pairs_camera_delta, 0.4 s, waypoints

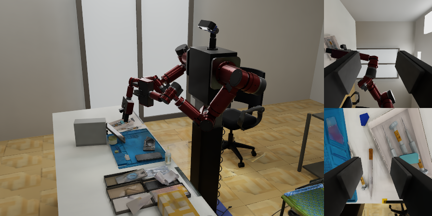R -260 77 2109, -20 94 27, -33 -32 89, 42. L -158 -117 1798, -64 -27 72, 0 -94 -35, 52. Camera 862, 0 -94 -34

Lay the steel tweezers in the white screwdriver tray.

R: position x=+7 y=+6 z=-15 rotation rx=+0.0 ry=+1.5 rz=+0.5 grip=-1 | L: rotation rx=-0.1 ry=+0.0 rz=+0.0 grip=-1
